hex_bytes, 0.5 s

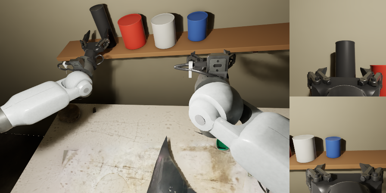R 137 380 515, 18 26 95, 98 0 -19, 89. L -287 362 781, 18 -26 95, 98 0 -18, 89. Camera 894, -15 72 68, 98 20 0

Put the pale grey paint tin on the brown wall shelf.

8008008008008008000008E37AD5277FA802800007
